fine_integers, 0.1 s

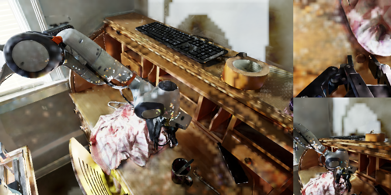R 684 -94 18, 10 -6 -99, 38 93 -2, 33. Camera 298 -472 730, 42 65 -63, 84 -55 0
68424,-9442,1782,5827,29698,-585,3280

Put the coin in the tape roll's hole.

68978,-9422,954,5899,29667,-354,3256
